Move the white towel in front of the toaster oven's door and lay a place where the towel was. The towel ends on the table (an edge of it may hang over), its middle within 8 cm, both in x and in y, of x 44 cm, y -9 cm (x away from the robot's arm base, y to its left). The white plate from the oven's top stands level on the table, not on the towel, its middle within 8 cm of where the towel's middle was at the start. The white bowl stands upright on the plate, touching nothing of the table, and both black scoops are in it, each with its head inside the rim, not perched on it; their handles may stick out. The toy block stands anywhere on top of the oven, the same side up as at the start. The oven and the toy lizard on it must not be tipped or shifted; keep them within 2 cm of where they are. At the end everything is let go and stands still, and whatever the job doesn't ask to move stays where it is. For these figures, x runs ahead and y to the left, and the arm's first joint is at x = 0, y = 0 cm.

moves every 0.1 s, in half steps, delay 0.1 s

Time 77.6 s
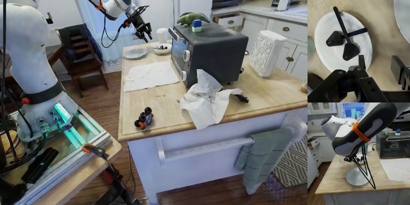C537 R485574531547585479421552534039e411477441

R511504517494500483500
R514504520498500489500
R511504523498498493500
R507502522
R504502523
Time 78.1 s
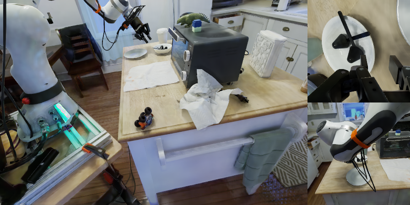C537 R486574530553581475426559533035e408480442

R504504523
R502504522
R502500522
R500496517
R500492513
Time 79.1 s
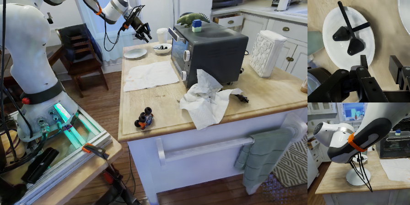C537 R486574534556579475428561532035e408484444

R496502494
R496502494
R498502495
R498502495
R498502495
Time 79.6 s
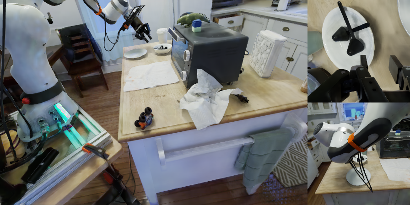C537 R486574534556579475427561531035e408484444

hold
hold
hold
R499496502
R499496502
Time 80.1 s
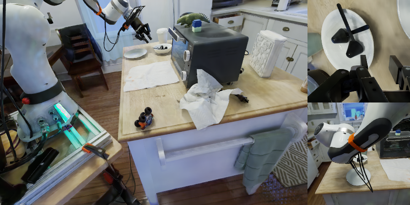C537 R486575533555579475427561531035e408484444

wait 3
R499504502
R499504502
R499502504
R499502504
R499502504
hold
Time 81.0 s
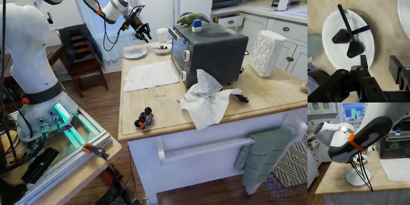C537 R486574533555580475427561531035e408483444

hold
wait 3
R507508498
R512516496
R523530489
R533544487
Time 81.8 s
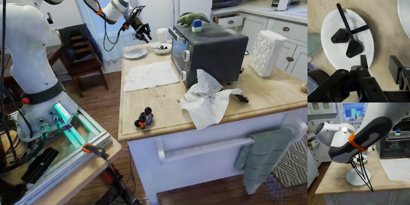C537 R487575533555580475426560532035e408483444

R537552486
R538554489
R538554490501500498493
R534552494501500498493
R529542496499500497493
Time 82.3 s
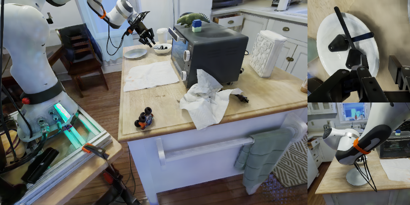C537 R492583529554581475426559532031e411486444

R522534498
R516522504
R509512510
R507506511
R507504511
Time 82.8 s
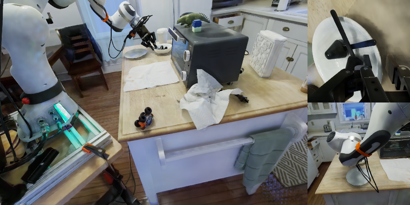C537 R495588527553581475426559532026e413488444

R508504512
R508504512
R507504511
R508504507
R508504503
R506500500
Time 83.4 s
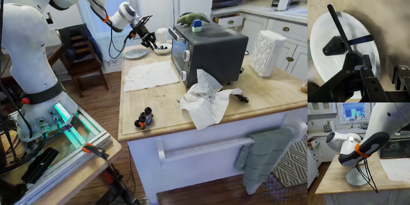C537 R495588529554581476426559532026e413489444

R503496497
R501494496
R500494494
R500494494
R500496494
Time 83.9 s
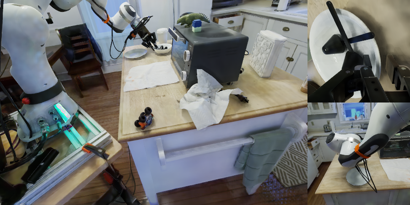C537 R496589529554580476426560532026e413491444

R500496496
R497496497
R496498499
R496498499
R496498499
R496498499
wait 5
R499500497502500501474
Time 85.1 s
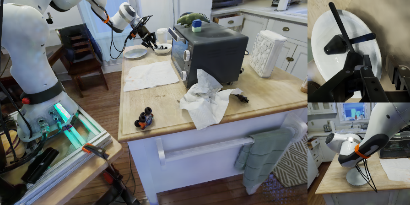C537 R496588529555580475427560532026e413491445

R499500497502500501474
R499500497502500501478
R499500497502500501488
R498498499503500499495
R499498502503500499495
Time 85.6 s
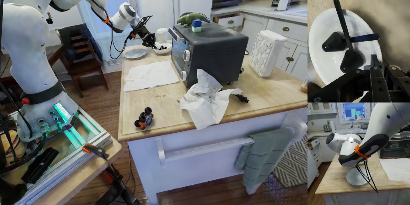C537 R496589528555580474427560531006e413490444

R500498504503500499495
R502498505
R502498505
R503498503
hold
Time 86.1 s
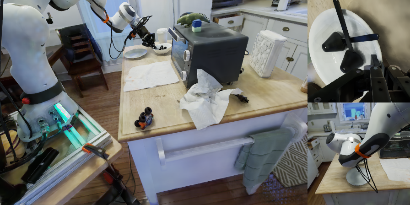C537 R495588529555580475427560532006e412489444

R499490502
R496480500
R484454503
R474430501
R449424494499494502495
R429426484497488501495
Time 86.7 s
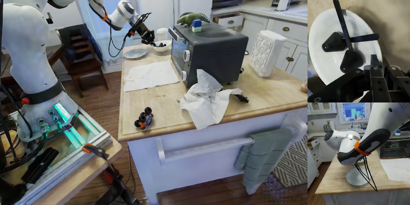C537 R494583530556580477427560532006e411486443

R395448467495476502495
R370470460495464502495
R352488450497458503495
R344496442497456503495
R349496440499458504495
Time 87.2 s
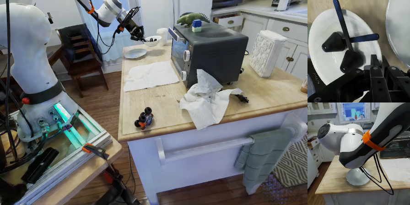C537 R478575530560579485423561520006e402470439

R360490442499458504495
R382488450500464504495
R403484458501468503495
R433490469501476503495
R456496480502480501495
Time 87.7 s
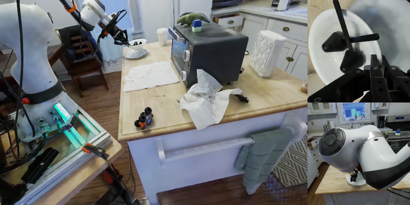C537 R449576521560580502420560496006e391454428

R478506490502488501495
R494512498
R504518506
R510522512
R513528518
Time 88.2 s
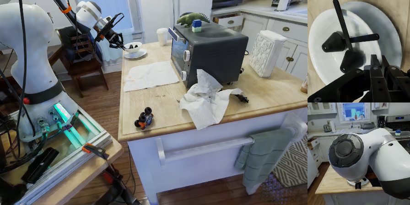C537 R442580517558581506420559490006e389451425

R514534520
R517534523
R517530523
R520518527
R521508529502502494495
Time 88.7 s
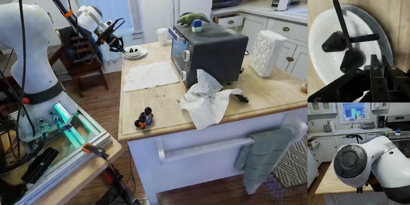C537 R441586515558581506419558490006e389453427

R520500531502502494495
R519498530502502494495
R519498530
R519498530
R517498528
R513498522
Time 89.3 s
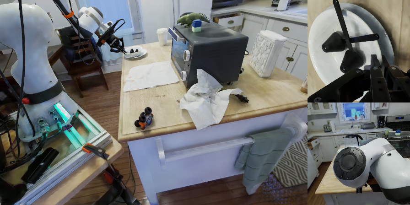C537 R442587517559581506420559490006e389455428

R508498514
R504496506
R503496499
R500496496
R498496493
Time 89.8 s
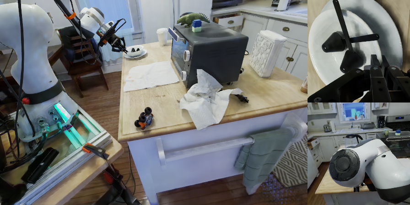C537 R444587520560579507421561491006e389457430

R496498492
R496498494
R496498494
R496498494
R496498494
R496498494
R496498494
R496498494
R496498494
R498498495
hold
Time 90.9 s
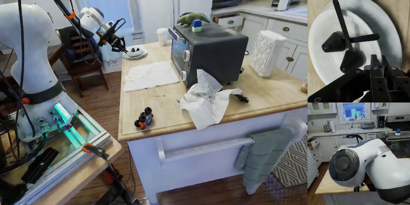C537 R444586520560580506421560491006e389457430

hold
hold
hold
hold
hold
R501502503500500500517
